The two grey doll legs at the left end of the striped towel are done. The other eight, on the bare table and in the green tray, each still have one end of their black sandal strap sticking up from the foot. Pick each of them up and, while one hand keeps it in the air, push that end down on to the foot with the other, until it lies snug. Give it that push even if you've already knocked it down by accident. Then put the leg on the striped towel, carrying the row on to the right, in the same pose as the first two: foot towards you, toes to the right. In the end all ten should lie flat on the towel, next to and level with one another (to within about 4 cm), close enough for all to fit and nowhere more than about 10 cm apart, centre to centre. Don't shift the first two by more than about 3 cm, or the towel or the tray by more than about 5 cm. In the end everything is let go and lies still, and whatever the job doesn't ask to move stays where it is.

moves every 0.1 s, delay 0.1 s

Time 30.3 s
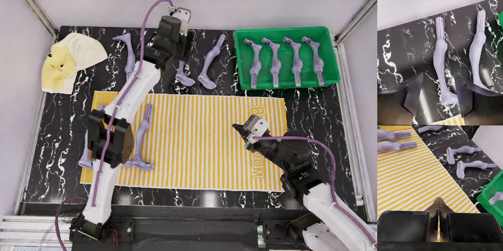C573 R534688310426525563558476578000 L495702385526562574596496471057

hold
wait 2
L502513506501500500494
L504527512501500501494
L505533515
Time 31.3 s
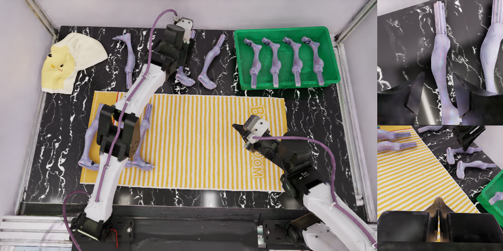C573 R534688310426525563558476578000 L496721389525565572595497470051

L506509517505500498500
L505503514505500498500
L503499512505500498500
L503498509504500498500
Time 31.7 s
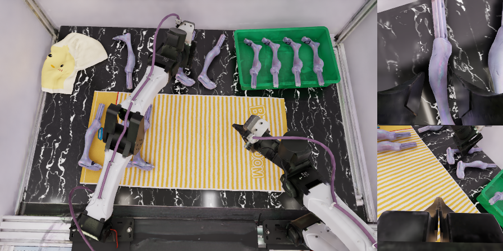C573 R534688310426525563558476578000 L497726392525564573595497470051

L503497507504500499500
L503497506503500499500
L503497505
L502497505
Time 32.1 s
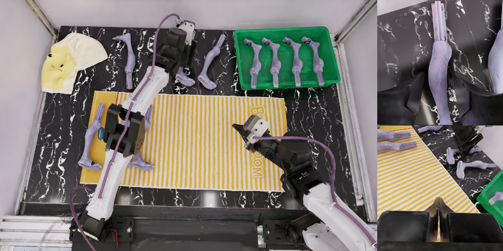C573 R534688310426525563558476578000 L498726393525563574595497470051

L501497504
L500497504
L500497503
L501497503
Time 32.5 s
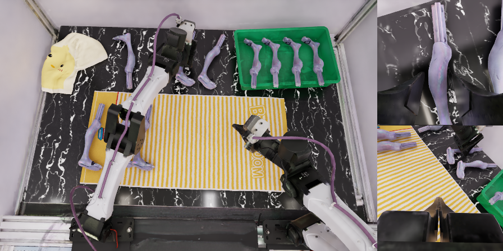C573 R534688310426525563558476578000 L498726393525562574595497470051

L501497502502500499460
L500498502501500500460
L500499501501500500460
L500500500500500500473
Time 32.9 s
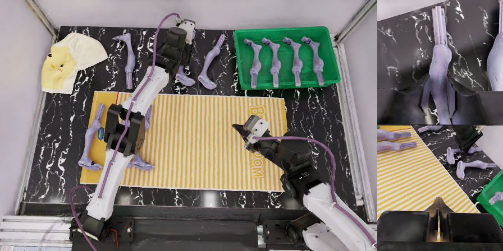C573 R534688310426525563558476578000 L498725394526561575595497470027

L500500500500500500474
L500500500500500500474
L500486499502500499490
L500472499504500498490
R497500501501499501500 L500458494505501497490
R494501501501498501500 L500445490507501496490
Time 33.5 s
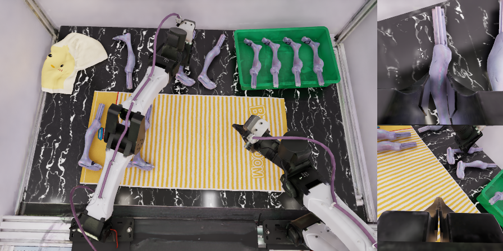C573 R534688310426525563558476578000 L498725394526561575595497470027

R494501501 L501442490507501496490
R487503502502495502500 L502436484508502494490
R480506502504493503500 L503436477508503492490
R478506502504492503500 L502447474506503493490
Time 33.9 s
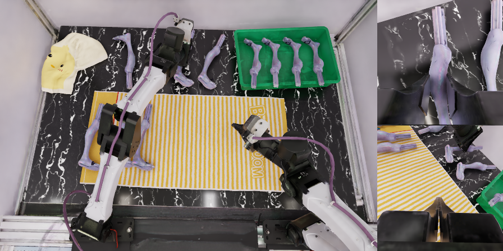C573 R533688311425524562557475578000 L497719389527560575595496469027

R476505501505491504500 L503454469505503492490
R474499502506491505500 L505459467505504491490
R471498502508490506500 L504467457502504491490
R478498500506492505500 L507468468502504492490
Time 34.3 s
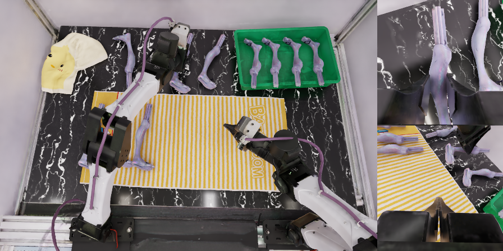C573 R525692311420520556551474582000 L494713377531561573594493466027

R478496501506492505500 L508465469503503491490
R478495501507491505500 L507465466504503490490
R472497500507490506500 L504470454501504490490
R477497500505491505500 L505471464502503491490
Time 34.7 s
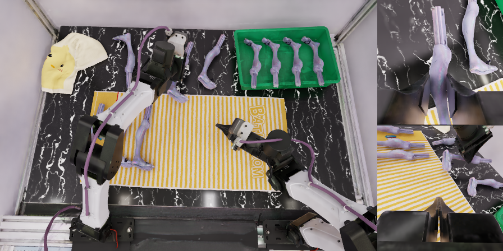C573 R520694311415516550545473585000 L493711366535561571592489463027

R476493502507491505500 L506469467502503491490
R475489503508491506500 L506471464502503491490
R470491504509490507500 L504476453500504491490
R474490504508492506500 L505478462500503492490
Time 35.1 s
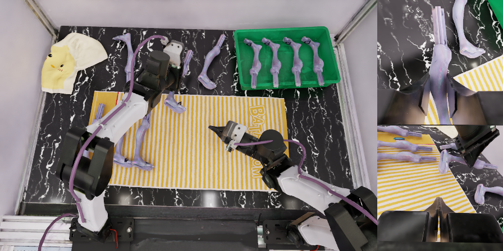C573 R514697310411513544539472588000 L493708355540560569591485461027

R473487506508492506500 L506476465501503491490
R473484508509493507500 L506477468501503491490
R471486509508492506500 L504482464499503492490
R474490507506493505500 L504482468499503493490
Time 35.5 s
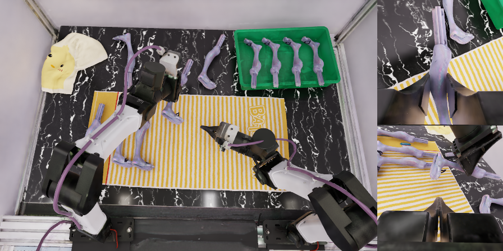C573 R508697311408508538534469589000 L492705345544559567589481459027

R476490506505495504500 L506482476500503493490
R477489507505496504500 L505486480500502494490
R478490507504497504500 L504490483499501495490
R481492508503498503500 L504491485499501495490
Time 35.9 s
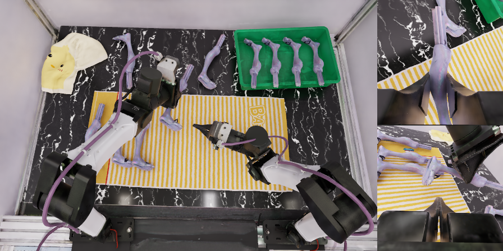C573 R503696312406505534531467589000 L492703341547558566588479457027

R484493507503499502500 L504489487499501495490
R484493507503499502500 L504489486500501495490
R484494508502500502500 L504489486500501495490
R484495508 L503490486500501495490
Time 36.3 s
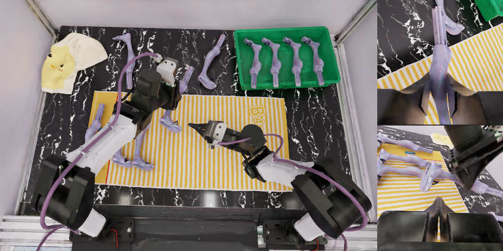C573 R499696312405504532529467590000 L492703339548558566587478457027

R488495508 L504489488500501496490
R491495508 L504489491500501496490
R494495508 L504489492500500496490
R494496508 L504489492500500496490
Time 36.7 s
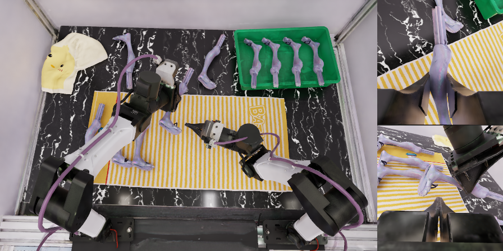C573 R498696312405504531528466590000 L493703338548558565587477456027

R494495508 L504489492500500496490
R494495508 L503491493500501497490
R495496507 L502495494
R497498504 L501501496
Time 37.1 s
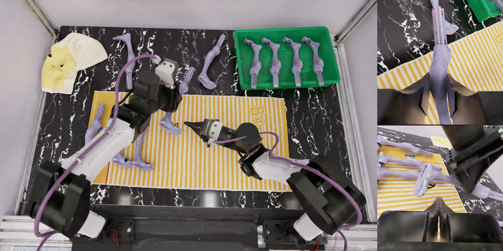C573 R496695314405503532529466589000 L494699337550556566586475456027

R499499502 L500505497
L499505498
L499503500
L499503500
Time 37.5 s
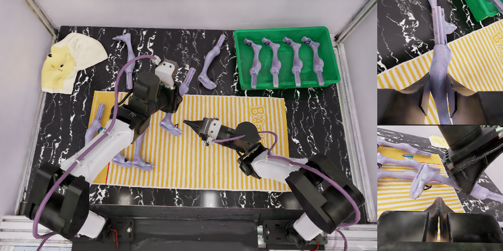C573 R496695314406502533530466589000 L494699336551556565586474456026

L499502500
L499502500
L499502500
L499502501
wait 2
R491497501
R485495502
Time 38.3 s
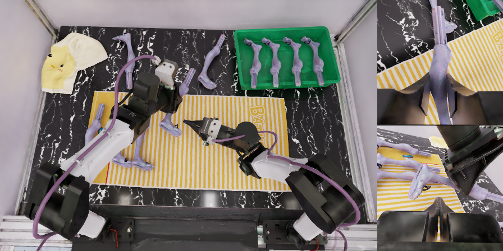C573 R496695314406502533530466589000 L494699336551557565586474456027

R483495502
R489503499
R496510497497501497500
R498512495497501497500
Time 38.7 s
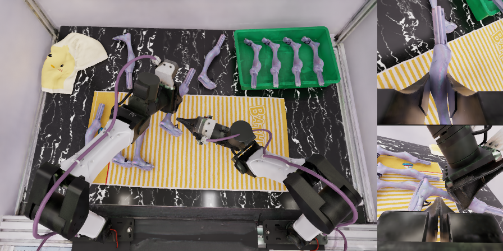C573 R491690314405499531530464588000 L494699336551557565586474456026

R497512493497501497500
R498512494497501497500
R498512494497501497500
R499512494497501497500
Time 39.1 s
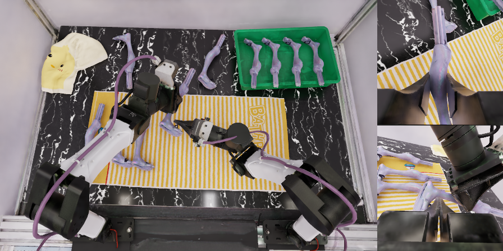C573 R489690313405499531530464588000 L494700336551557565586474456026

R498512492497501497500
R498512490497501497500
R499512490497500497500 L501498501
R501512492497500497500 L501497501
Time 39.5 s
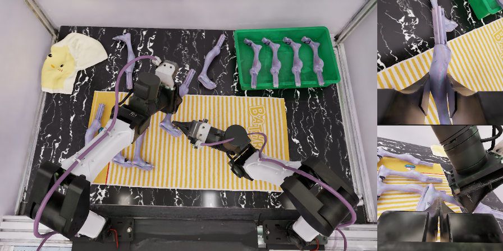C573 R487690311405499532530464588000 L494700336550557565586474456026

R503512494497500497500 L501497501
R504512495497500497500 L500497502
R504512495497500497500 L500497501
R504512495497500497500 L500497501
R504512495497500497500 L501497501
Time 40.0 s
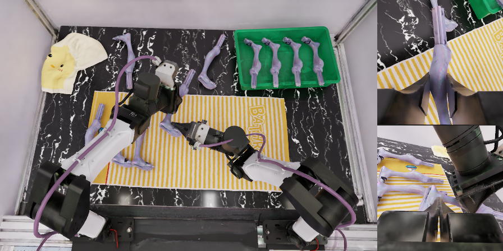C573 R487691311405499532530464588000 L494700336550558564586474456026

R503510496498500497500 L501497501
R502507496 L500497502
R500504497 L500497502
R500503497 L500497502
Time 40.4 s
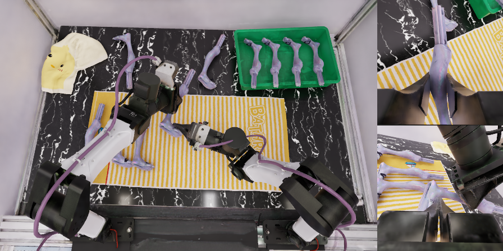C573 R488693311406501534531465588000 L493701336550558564586474456026

R500502497 L501497501
R499502497 L501497501
R500501497 L500497501
R499501497 L500497502
R499500497 L500497502
